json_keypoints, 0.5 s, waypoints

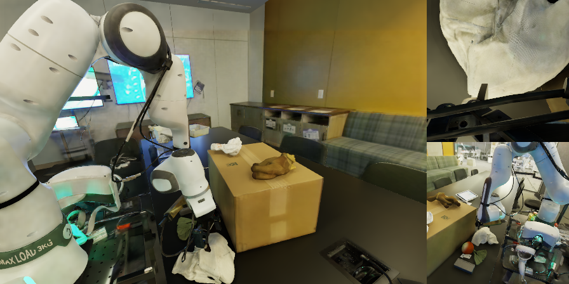R 420 14 96, 18 -11 -98, 74 67 6, 85. Camera 270 -430 613, 35 89 -31, 92 -38 -6
{"arm": {"points": [398.3, 27.3, 213.5, 381.3, -21.3, 93.1, 458.8, 49.0, 99.4]}}

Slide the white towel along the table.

{"arm": {"points": [406.1, 22.5, 172.7, 389.1, -25.9, 52.3, 466.4, 44.5, 58.6]}}
